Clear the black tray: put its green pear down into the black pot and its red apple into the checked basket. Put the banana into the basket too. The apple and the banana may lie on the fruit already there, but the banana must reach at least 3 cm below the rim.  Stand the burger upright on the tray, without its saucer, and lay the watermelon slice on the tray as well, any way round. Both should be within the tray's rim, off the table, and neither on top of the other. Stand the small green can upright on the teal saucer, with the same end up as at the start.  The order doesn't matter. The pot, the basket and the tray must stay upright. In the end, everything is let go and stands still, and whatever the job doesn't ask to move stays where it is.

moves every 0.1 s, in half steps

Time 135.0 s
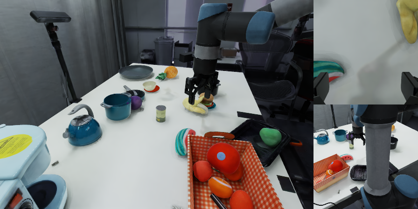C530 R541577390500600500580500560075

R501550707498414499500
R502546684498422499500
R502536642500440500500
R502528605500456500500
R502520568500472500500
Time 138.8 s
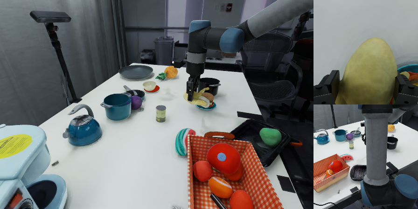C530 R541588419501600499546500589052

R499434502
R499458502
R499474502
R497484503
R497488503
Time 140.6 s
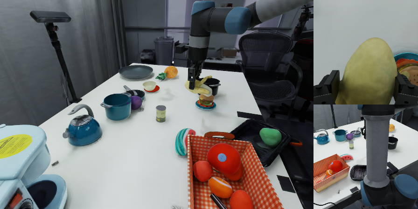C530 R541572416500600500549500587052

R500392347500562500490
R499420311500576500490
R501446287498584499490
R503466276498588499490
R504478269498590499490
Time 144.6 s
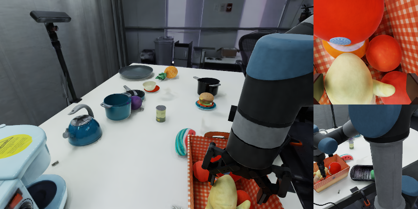C530 R542587304501600500589499455085

hold
hold
R499474502
R499448502
R512404513
R523366525
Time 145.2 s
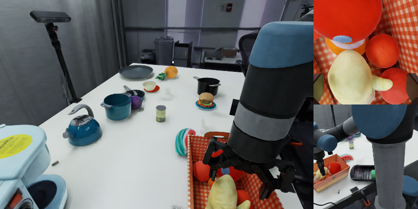C530 R542581305501600500589499455085

R563376562502506501500
R596396596502512501500
R626444627500514500500
R645488644500516500500
R656522653500516500500
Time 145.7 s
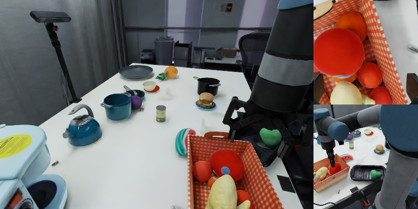C530 R556568319500600500587500450085

R662544655500516500500
R665556658500516500495
R665560658500516500495
R665562655500516500494
R663562654500516500490
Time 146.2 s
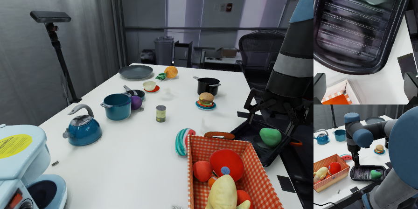C530 R580574344500600500582500443080

R648558638498514499500
R634552623498514499500
R605542593498510499500
R579532568498508499500
R551522542
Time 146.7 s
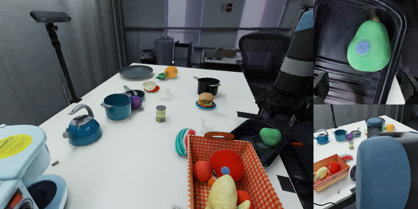C530 R598581361500600500579500438075

R530516523
R518510510
R509508502
R506506500
R504506498
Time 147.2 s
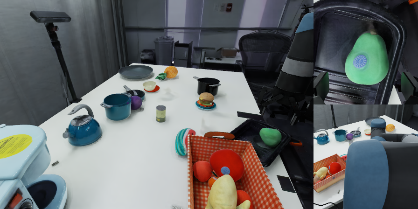C530 R600582364500600500578500437075

R504504498
R503504497
hold
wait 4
R499520502500494500500
R499542502500488500500
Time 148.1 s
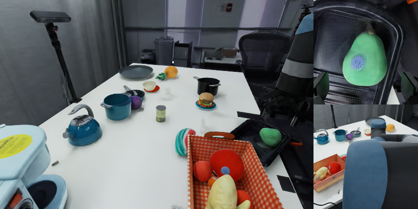C530 R601583363500600499578500438075

R499566502500488500500
R499584502500490500500
R500580500
R500572500
R500554500
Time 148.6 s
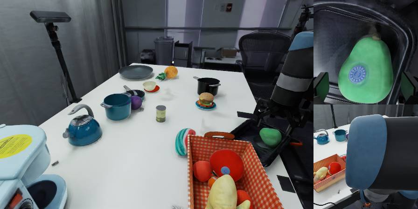C530 R601594364500600500581500441075

R500540500
R500524500
R500514500
R500504500500500500492
R500498500500500500492
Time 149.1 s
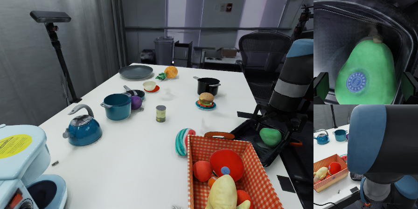C530 R601597363500600499581500441074

R500494500500500500460
R500492500500500500460
R499490502500500500460
R499486502502500501460
R497464503502500501460
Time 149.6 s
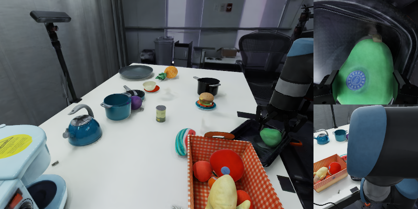C530 R601597363500600499581499441051

R497442503502500501460
R497414503500500500460
R497394503500500500460
R497400503
R499414502
